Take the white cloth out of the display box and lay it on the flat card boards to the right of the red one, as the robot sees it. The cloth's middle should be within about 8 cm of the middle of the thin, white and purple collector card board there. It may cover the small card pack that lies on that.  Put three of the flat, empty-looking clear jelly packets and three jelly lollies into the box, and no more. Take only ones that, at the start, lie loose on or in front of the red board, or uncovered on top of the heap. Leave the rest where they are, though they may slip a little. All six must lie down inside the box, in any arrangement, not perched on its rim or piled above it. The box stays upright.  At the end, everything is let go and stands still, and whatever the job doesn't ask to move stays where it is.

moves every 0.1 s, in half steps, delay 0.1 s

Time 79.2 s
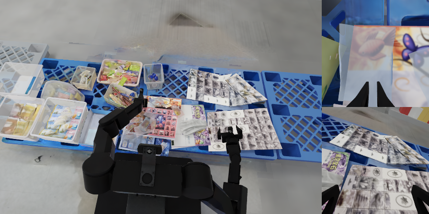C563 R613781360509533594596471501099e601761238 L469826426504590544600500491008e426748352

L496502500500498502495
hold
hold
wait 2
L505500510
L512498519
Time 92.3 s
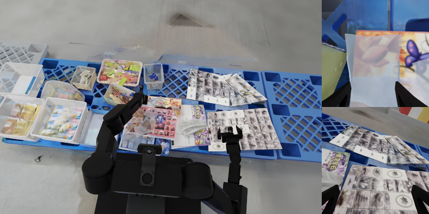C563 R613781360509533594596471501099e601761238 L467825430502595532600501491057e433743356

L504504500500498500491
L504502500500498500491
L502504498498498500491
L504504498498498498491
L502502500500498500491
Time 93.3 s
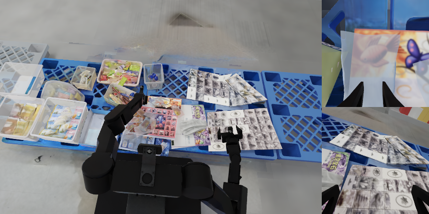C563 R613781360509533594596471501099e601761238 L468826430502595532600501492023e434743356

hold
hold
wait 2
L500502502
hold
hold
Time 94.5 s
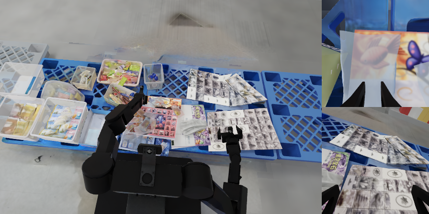C563 R613781360509533594596471501099e601761238 L468827430502595532600501492020e435743356

L504500498
L512500497
L518500499
L524500498
L520498496
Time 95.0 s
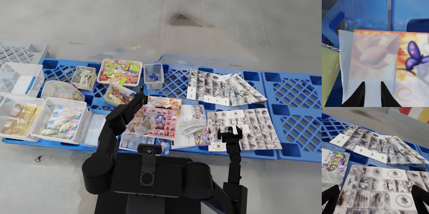C563 R613781360509533594596471501099e601761238 L469827430501595532600501493020e436743356

L522496496
L526496496
L524496496
L520496496
L516496499
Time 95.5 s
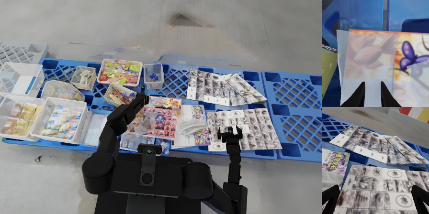C563 R613781360509533594596471501099e601761238 L470827430501595532600501494020e438743356

L514498499
L514498499
L500500500500500500500
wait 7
L500488498
L500478496
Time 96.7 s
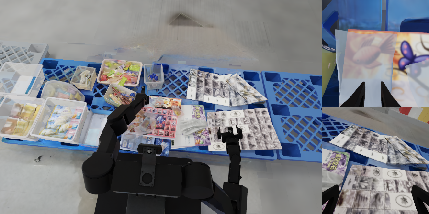C563 R613781360509533594596471501099e601761238 L471827430501595532600501494020e438743356

L502470498502504498540
L490470501502504500540
L482480503502502502540
L486488505504502502525
L491492507502500500513
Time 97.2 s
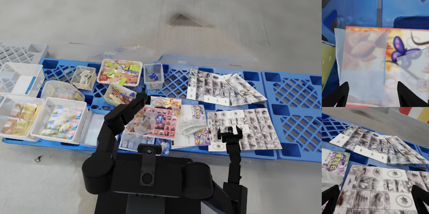C563 R613781360509533594596471501099e601761238 L473823428502595530600500493069e434743356

L486494505
L481494508
L483494507
L487494507
L494494504
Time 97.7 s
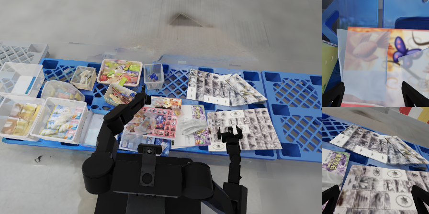C563 R613781360509533594596471501099e601761238 L471822428502595531600500493076e433742356

L500496502
hold
hold
hold
L498500500502496502507
L496500498504492502507
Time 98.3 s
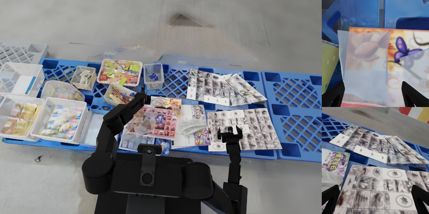C563 R613781360509533594596471501099e601761238 L471822428502595531600500494077e432743356

L496500496510486499505
L493504493512478499500
L493514483508476499500
L496514480508476499500
L503508486508482499500
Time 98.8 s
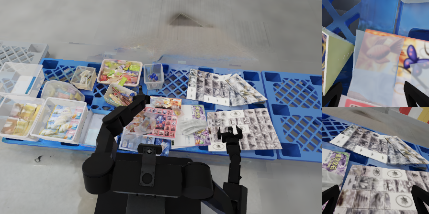C563 R613781360509533594596471501099e601761238 L467821428494592539599502511082e431745354

L511506489506490498500
L511506491
L511506491
L511512493
L512518495
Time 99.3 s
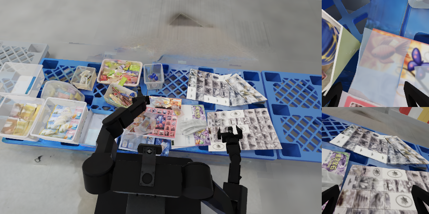C563 R613781360509533594596471501099e601761238 L467822427492590543598500518082e431748353

L506526496
L506534494
L509534491
L511532489
L509524489
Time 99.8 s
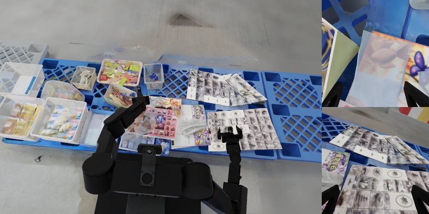C563 R613781360509533594596471501099e601761238 L466824429492589544598500517082e433748353

L509518489
L511514489
L513512489
L515512489
L515512489
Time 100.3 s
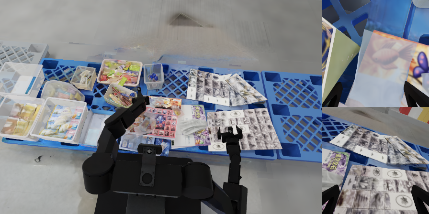C563 R614781360509533594596471501099e601761238 L466825429491589544598501518082e434748353

L513512489
L509510489
L509510489
L509510489
L509510489496504498500
L509508489494508498500
L509506491492516499500
L504504496492522501500
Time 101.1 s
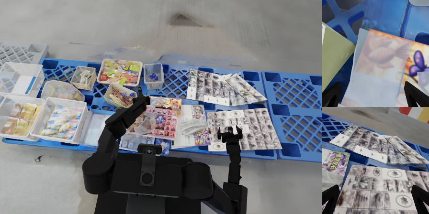C563 R614781360509533594596471501099e601761238 L468826429494590542599500515083e434748353

L490502499494522502500
L484498503496520504500
L480500506498512504500
L479502508
L481500508
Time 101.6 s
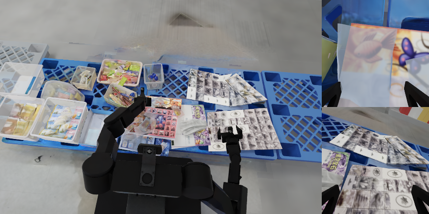C563 R614781360509533594596471501099e601761238 L471827427501593537600499500083e433747354

L479500508
L477500508
L477500508
L475500508
L475500508
L475500508
L474500506
L475494508
L479486508498500504500
L485478507496500504500
L485474511
L483476513
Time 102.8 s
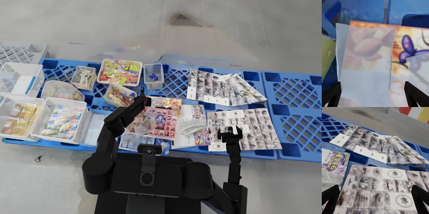C563 R614781360509533594596471501099e601761238 L471827426501594534600499499083e433746354

L485482513
L485484515
L483484515
L481484516
L483484515
L485484515
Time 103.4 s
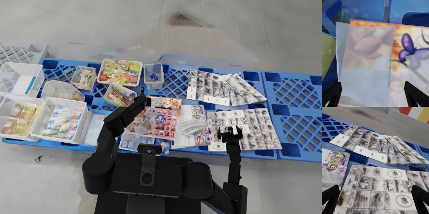C563 R614781360509533594596471501099e601761238 L471826426500594534600500499083e433746354

L489486513
L496492506
hold
hold
hold
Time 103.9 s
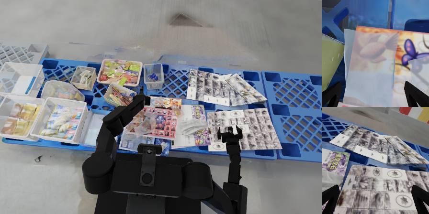C563 R614781360509533594596471501099e601761238 L469824428500594535600500499083e432745354

hold
L498508498
L498514498
L498520494
L495526492
L497520492
L499518490
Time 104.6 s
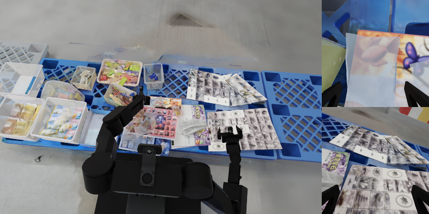C563 R614781360509533594596471501099e601761238 L468825429500593537600501499083e432745354

L505514490
L505514490
L505514490
L505514490
L507514489
L509510491
L508504495
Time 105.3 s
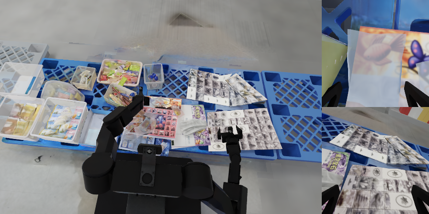C563 R614781360509533594596471501099e601761238 L468826428499593536600501499083e432746354

hold
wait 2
L500500502
L500502502
L500502500498500500495
L502500500498500500495
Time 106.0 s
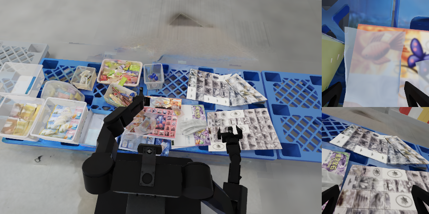C563 R614781360509533594596471501099e601761238 L468827428499594535600501500083e433746354

L500498502500500500491
L500498504500500500491
L500498502500500500491
L502496502500500498491
L504498502500500498491
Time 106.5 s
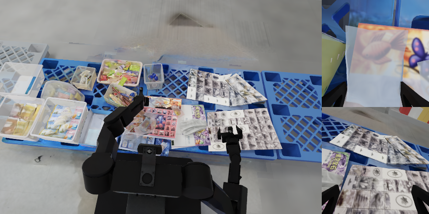C563 R614781360509533594596471501099e601761238 L468827428499594535600501500069e433746354

L504498502500502500491
L502498500500502500495
L504500500500500500495
L507494507500500500495
L509490515500502500505
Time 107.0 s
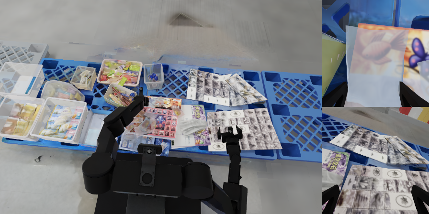C563 R614781360509533594596471501099e601761238 L468828428499594535600501500067e433746354

L509462513
L509434509500504500500
L509412513506510498500
L487404519508508499500
L475426516506506502500
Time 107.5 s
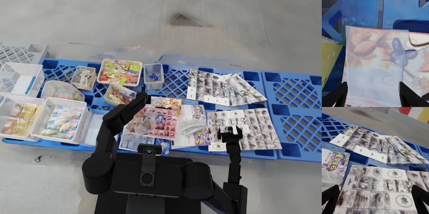C563 R614781360509533594596471501099e601761238 L472818428502595532600499497067e431742356

L483450513506504502500
L489476507
L488488505
L481490508
L479492508
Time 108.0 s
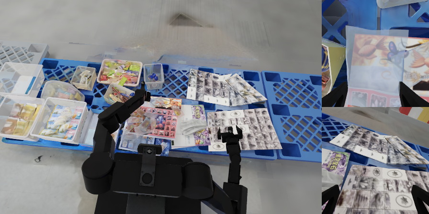C563 R614781360509533594596471501099e601761238 L472810428503594533600498494067e426739357

L481492508
L481490508
L483492507
L490494505
L498496502
hold
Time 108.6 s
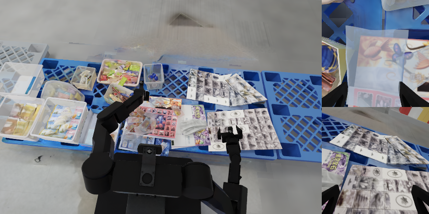C563 R614781360509533594596471501099e601761238 L470809429502594534600500495067e425739357

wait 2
L496490498
L494480494
L483454489
L477434484
L459428467
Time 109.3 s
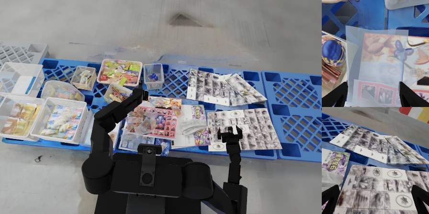C563 R614781360509533594596471501099e601761238 L467804427501594533600501496067e419737356

L448434448502506498500
L430466423500508496500
L417490414500506494500
L414510401496504494500
L413518395494504494500e395522412
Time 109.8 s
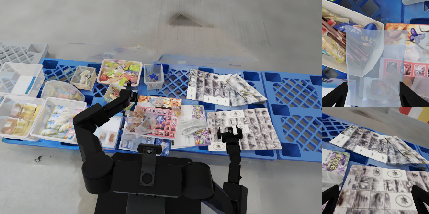C563 R614781360509533594596471501099e601761238 L448791414502594535600500494067e394732347

L416508400495504492500e400514408
L414504405495502492500
L412512407496502494500
L413522411498502494500
L430556421496502494500
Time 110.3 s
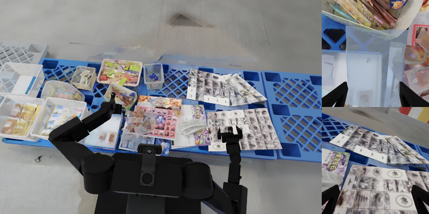C563 R614781360509533594596471501099e601761238 L425794392507594533600495492067e371732326

L441578435
L466608457494498498500
L478628474494498500500
L477626484492494503500e525566488
L495616482490496501500e529568492
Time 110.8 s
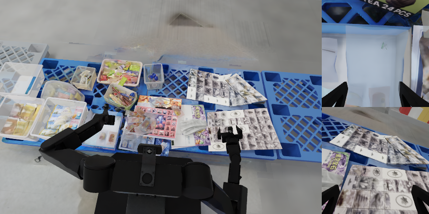C563 R614781360509533594596471501099e601761238 L414813382509594534599495490067e364734314

L503588486494494496500
L494562496496494498500
L492548497
L498546496
L505536490496498498514
